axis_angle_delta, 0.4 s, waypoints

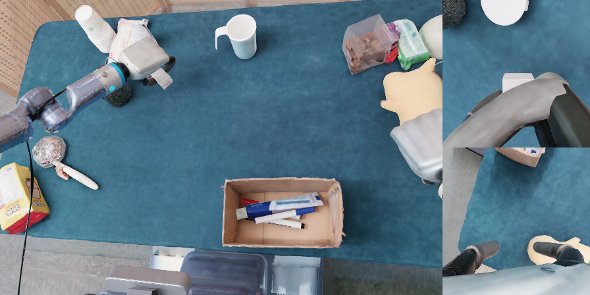R 333 -400 237, -9 -4 -99, 88 47 -10, 45, tips -14 94 121, -31 132 144, -34 76 91, -46 75 79, -60 76 58. L 564 166 95, -2 -3 -100, 74 -67 0, 28, tips 1 96 113, 20 129 139, 25 79 87, 42 76 78, 55 79 64. Camera 161 -191 859, 27 21 -94, 11 -98 -18

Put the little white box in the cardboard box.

right position: 0.0 0.0 0.0; gripper: 4.8; thumb: 0.0 0.0 0.0; index: 0.0 -0.1 0.0; little: 0.0 0.0 0.0
left position: -1.0 -1.3 4.4; rotation: -0.08 0.08 -0.99 8.0; gripper: 0.0
